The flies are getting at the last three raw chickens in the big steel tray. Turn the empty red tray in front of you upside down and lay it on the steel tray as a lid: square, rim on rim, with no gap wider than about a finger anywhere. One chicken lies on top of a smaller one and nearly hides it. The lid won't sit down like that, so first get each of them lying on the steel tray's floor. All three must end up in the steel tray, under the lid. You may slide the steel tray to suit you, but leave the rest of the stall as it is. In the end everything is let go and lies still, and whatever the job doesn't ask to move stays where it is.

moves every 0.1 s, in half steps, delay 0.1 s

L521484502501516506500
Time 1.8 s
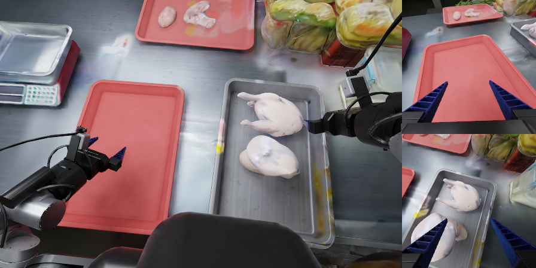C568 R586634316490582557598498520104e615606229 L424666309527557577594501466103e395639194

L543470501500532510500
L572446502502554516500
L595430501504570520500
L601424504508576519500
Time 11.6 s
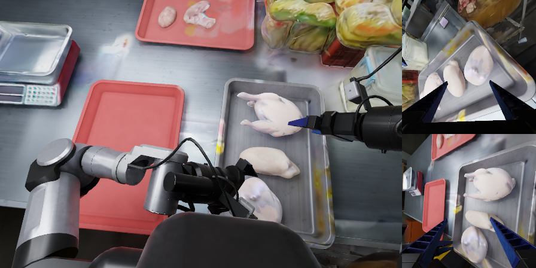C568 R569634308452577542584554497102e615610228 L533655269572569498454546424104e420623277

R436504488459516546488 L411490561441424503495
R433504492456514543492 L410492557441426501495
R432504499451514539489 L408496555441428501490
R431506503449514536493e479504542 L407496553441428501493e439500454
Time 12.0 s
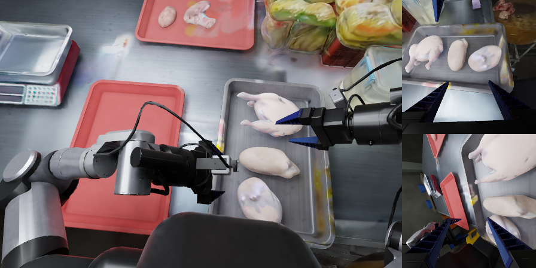C568 R556635305432568526560573468087e612613233 L515652280571571506504505400098e407621270

R429504505447516530489e477500544 L403498550441426501490e442500451
R432506507444516527492 L402498546438426499493
R428504508444514523489 L398502539438426497489
R430504507440516517493 L397504533440426497493
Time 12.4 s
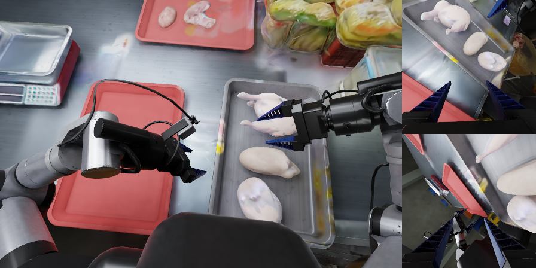C568 R541636306420559509539564434074e606615242 L496651289567574510553463424085e394620261

R429502505441516511489 L395506525440426497490
R429506505441518509492 L394506521440426497493
R430506507442520505489 L394506520440426497489
R430506507441520501493e471492533 L394508520440424497492
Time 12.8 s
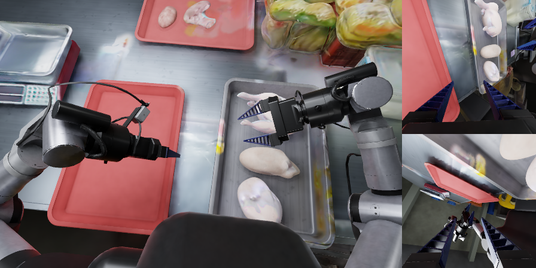C568 R526637307415553496524530408060e599616251 L475651293563577512577439484073e383614248

R430506507442522497489e474490530 L392508520440424497489
R434512507443524492492 L391510518440424497493e477478454
R436516506444526490489 L391510516440424497490e482480457
R439520510446526489493 L392510514441424495493
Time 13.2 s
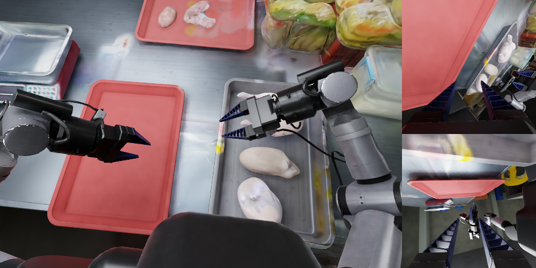C568 R512639308415552488506487401047e593616257 L454652297560580511565444552060e377608238

R443528509448528487491 L389512515444424496489
R447534512447530485494 L388512513444422496492
R453538508451532482500 L388512513445420494489
R455540510453534482500 L388512511447420493493
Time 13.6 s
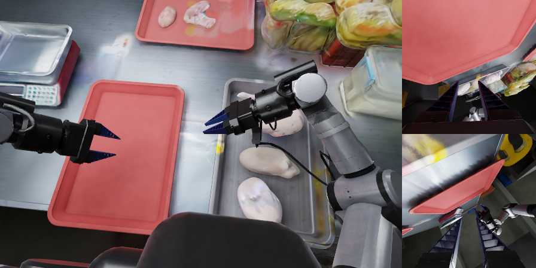C568 R501645311418555486481450416037e588615261 L433654300557581511518474595047e374603231

R459542509455534481500 L385514507449420493491
R459544509455536481500 L385514507449420493495
R463544508457538481500 L382516504451418490500
R465546508457540481500 L382516502455416490500
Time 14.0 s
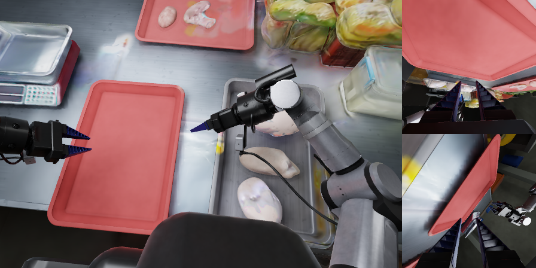C568 R492654314422562488450428452036e584615263 L407656303555582515454515587037e373598227

R467546507459542482500 L377520499456416487500
R470548505461542482500 L377522499460416484500
R476554501464540484500 L376538497461412482500
R480558500468536485500 L378550496463412480500
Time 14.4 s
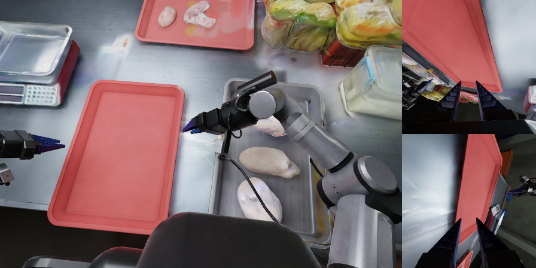C568 R487663315427568492433426489036e581614265 L386660304553582523419540544037e373596226

R485560499483520489500 L430566499479444486500
R489556498 L482578502490476494500
R498546498 L506564501495492497500
R500534498 L508542500
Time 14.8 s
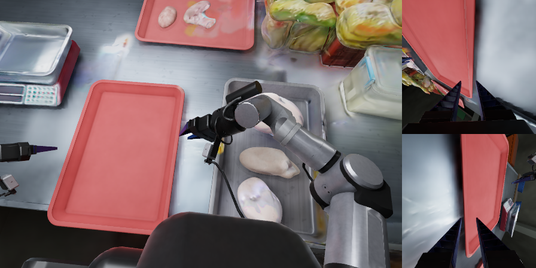C568 R484674315430571494429430505036e578616266 L374673304551581529414551508037e373602227

R500516500 L504520501
R500508500 L502508498
hold
hold
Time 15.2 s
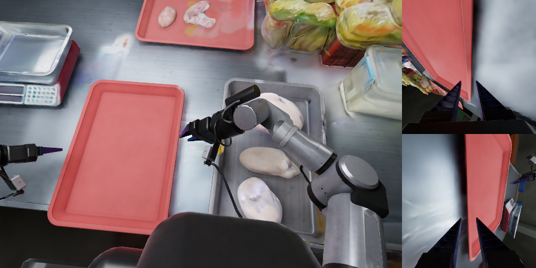C568 R484677315430571494429430505036e577618266 L375677304551581530414551507037e374605228

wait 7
R489510498 L506512507
R479518497 L511524512
R468530493 L521536520
R462538496 L525544521500502500500
R470530496 L522534516
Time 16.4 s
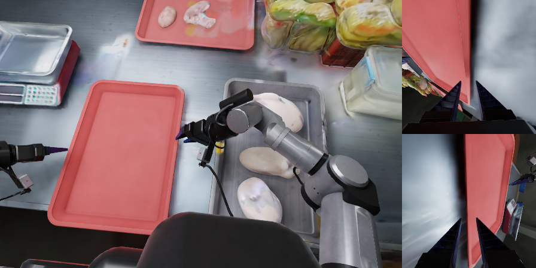C568 R478682315430571494429430505036e573620266 L377683306551581529414551508037e375608230

R483518498 L515520511
R496506501500502500463 L506508507502498500463
R498502500500502500463 L503502503502498500463
R500500500500500500478 L500500502500500500478
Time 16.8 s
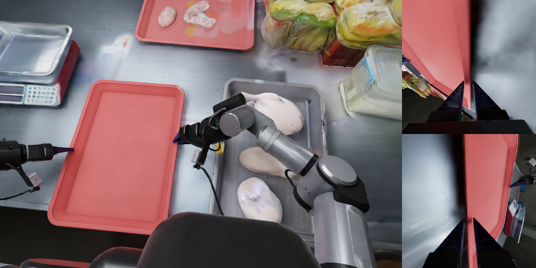C568 R475685314430571494429430505018e570622266 L380686308551581529414551508020e376611231

R502500500500500500486 L498500502500500500484
R502500500500500500486 L498500502500500500484
R502500500500500500486 L498500500500500500484
R502488502 L498488502
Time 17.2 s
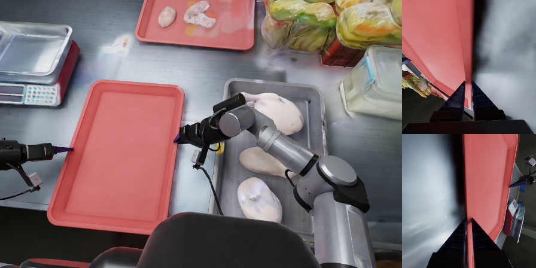C568 R475685314430571494429430505015e570622266 L380686308551581529415551508017e376610231

R503478503 L499476504
R502462508 L498460509502500502490
R503454512 L499452513
R502470510 L498468511
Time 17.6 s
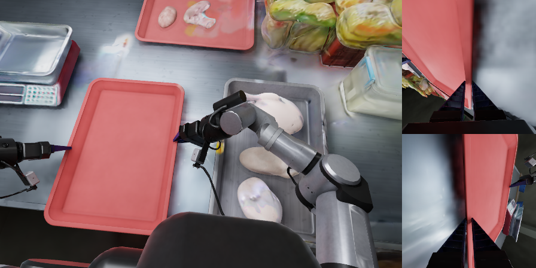C568 R475681314430571494429430506015e571620267 L380682308551581528414551508017e375608231

R501486504 L499486504
R502496502 L498496500
R501496504 L498496502
R501496504 L499496504
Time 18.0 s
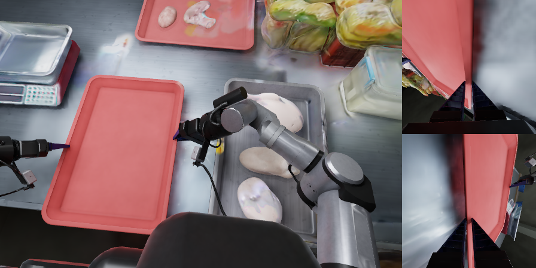C568 R475678315430571494429430505015e571619268 L380679309551581529414551508017e375606230

R501496504 L499496504
R501496504 L499496504
R500496502 L498496502
hold
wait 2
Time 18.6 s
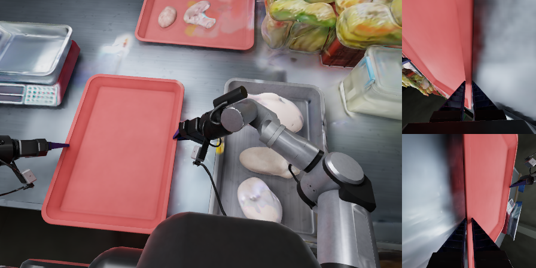C568 R475678315430571494429430505015e571618268 L380679309551581529414551509017e375606231

hold
R504478518504500501490 L502480518502500500490
R508456535508500500490 L508460537504502499490
R517418560515502501490 L518426562510504498490
R522394571520500500490 L526408572514504497490
R524376570529498500490 L531394573519506494490
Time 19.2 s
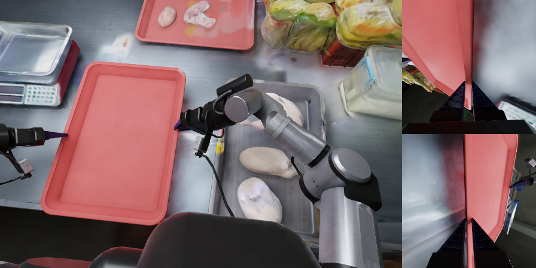C568 R478667323430571499429430500015e572613269 L383668318552579532415551513017e375604235

R526372560531498501490 L532394562523508491490
R528368543533496503490 L538392549526508490490
R528364533537494502490 L540388540530508489490
R531364520539494502490 L543388529533510491490
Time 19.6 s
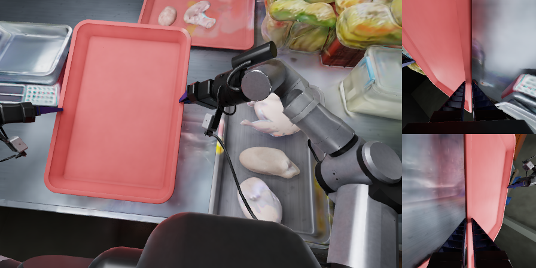C568 R485638336429569516429432482015e578600270 L390643332559567544420553528016e376599238

R533364509541492501490 L546390523535510490490
R537364502545490500490 L555390518539512489490
R541364499549490499490 L561394517542514487490
R550370495553488498490e552482466 L571398517548518487490
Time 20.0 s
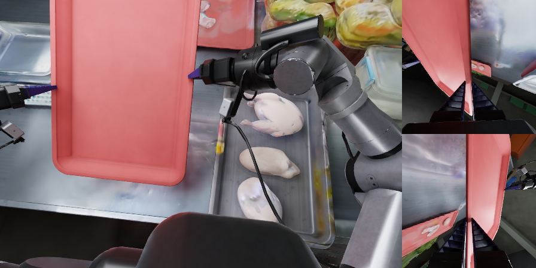C568 R493614338429563531430440461014e587592266 L399623336566552555425548545016e375599236

R556372492557486498490e551492462 L578398520552520486490
R567388487561484497490 L588406517555524488490
R572398482562484494490 L594412518559526489490
R577426477560484493490 L600432515560528493490
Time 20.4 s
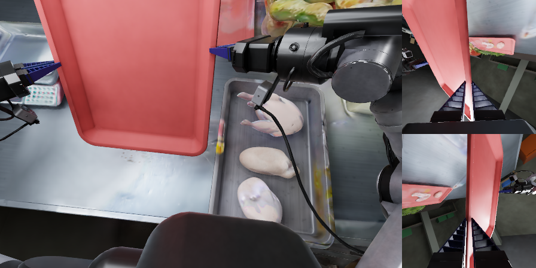C568 R510587336426547549435470431013e600590255 L416601341578520559438527573015e378609239

R580444474561482490490 L603448514560528495490
R588476470558482485490 L610472508559530499490
R591494465556482484490 L615490503558532503490
R597520464551480479490 L620512496556534510490
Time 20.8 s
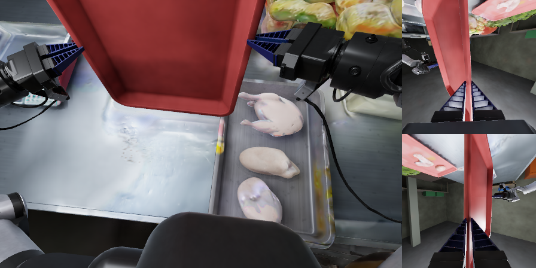C568 R526580331424533556443507418012e609595244 L433595344587499549451495587013e386619250

R600536463547480473490 L621524493552536513490
R605552464544484470490 L625538491551534517490
R607564466542486468490 L625548489552532521490
R605576466540488467491 L619558484550528524490
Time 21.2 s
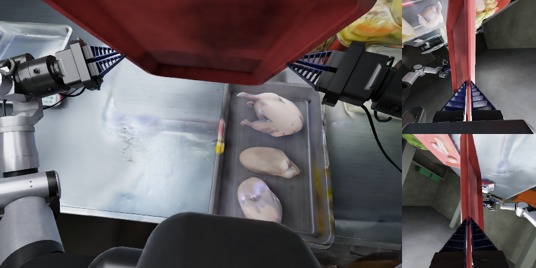C568 R547589324424531557461548421010e614605232 L456602344596496527474455585010e399623264

R601582467538490469491 L615562485548526524491
R597590468538494469492 L609570482546522525492
R596592470538496467493 L607570482546518525493
R592596469536498467493 L602576479544514523493
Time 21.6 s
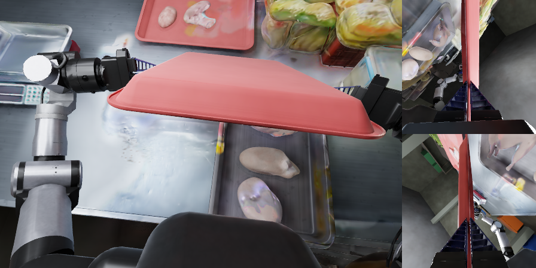C568 R568607317428533560484577439008e614616221 L478617342599507513497424565008e410625271

R588598472536498469493 L601576475544514521493
R583604469535498472493 L596582472544512521493
R581606470535498474492 L594582471543512519493
R577608467535496472492 L590586464544512521492e541546483
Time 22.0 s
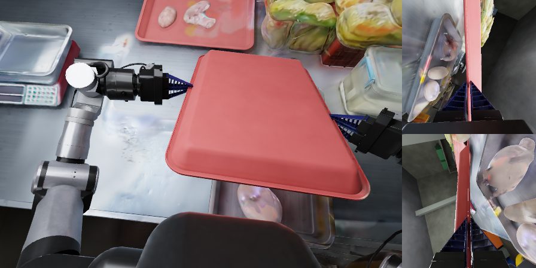C568 R587628311434532568506593463009e611627212 L497634339597520511515408536009e417631271

R574608463532496470491 L587588460542512521491e538546479
R562608449529496465491 L578582446540512522491
R554608439526496461490 L569586431537512527490
R539588438519498465490 L555570426530510522491
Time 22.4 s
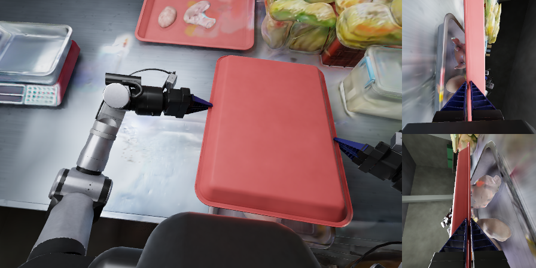C568 R602650303440532573532594486010e606634205 L511653333593534515533406507010e422639266

R526566443512500473491 L546550428522508518492
R512536454509500477490 L534526439513506513492
R506520464506500480490 L527510447508506510492
R498504482504498489490 L519500467505504505491
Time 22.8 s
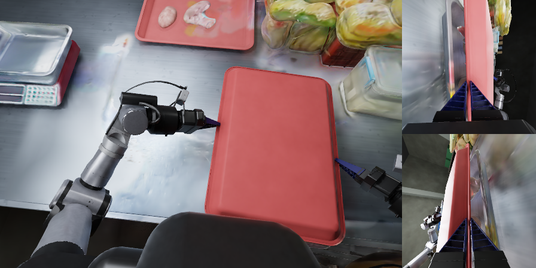C568 R609663292447537576551586493011e602638197 L517663323588544518546411493010e420645259

R493500495 L516498478
R492496500 L513496485
R492496500 L513496485
R490496500 L513496485
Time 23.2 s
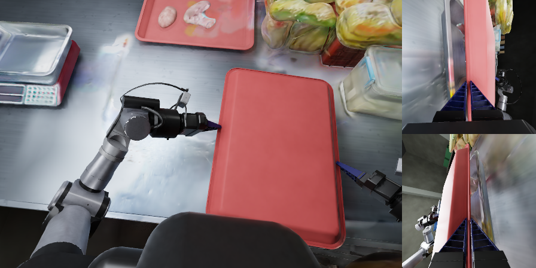C568 R609663290449538577553584494011e601638194 L517663321587546519548413491010e419646257

R490496500 L513496485
R490496502 L513496485
R490498502 L513496485
R494506499 L509508484
R496516499502496500490 L506518482
R498526498 L502530483497502497491
R500528500500498498490 L501534485
R500528500 L502534489
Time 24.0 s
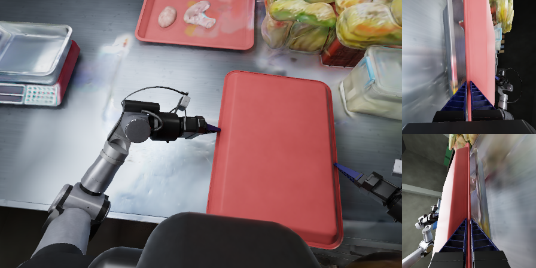C568 R609668290447539576554584495011e601639195 L517669319588545519547412491010e419647255

R500526502 L505530493
R500520502 L505522493
R500514502 L505516495
R501506504 L505508495
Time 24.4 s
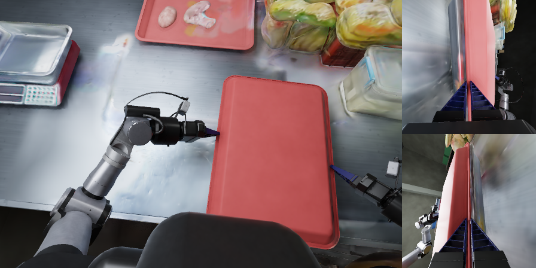C568 R609672289447539575555583495011e601639196 L517673319588544518547412491010e420649253

L505504495
L505500495
L505500495
L505500495
L505500495
L503498495
